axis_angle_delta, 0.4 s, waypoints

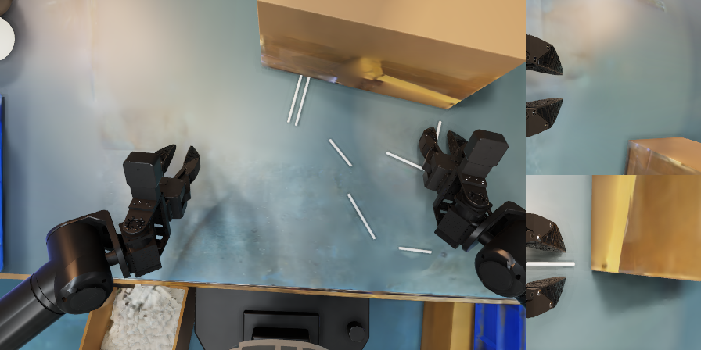R 438 -328 21, 68 -15 -72, -21 -98 1, 31. L 388 203 79, 69 -5 -72, -8 -100 0, 29. Camera 298 -3 871, 5 5 -100, 2 -100 -5

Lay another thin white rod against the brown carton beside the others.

right position: -0.1 0.0 -1.4; rotation: 0.42 0.91 -0.01 0.2; gripper: 3.2
left position: 0.0 0.0 0.0; rotation: 0.41 -0.11 -0.90 0.1; gripper: 3.0
